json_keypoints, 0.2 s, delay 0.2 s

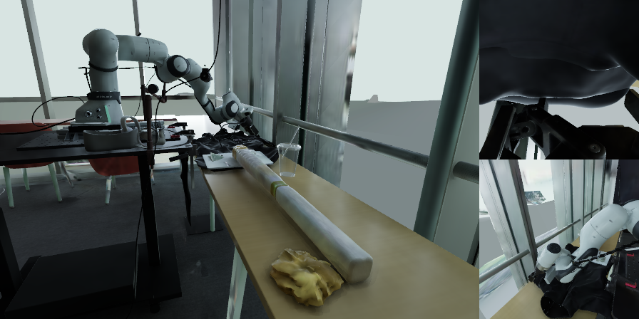R 807 275 32, 58 5 -81, -10 99 -1, 88. Camera 258 -1316 372, 25 93 -28, 96 -26 0
{"arm": {"points": [737.7, 269.8, 130.0, 812.7, 221.8, 33.1, 801.7, 329.2, 31.5]}}

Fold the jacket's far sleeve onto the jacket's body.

{"arm": {"points": [746.2, 266.2, 118.3, 820.3, 218.3, 20.6, 810.4, 325.9, 20.1]}}
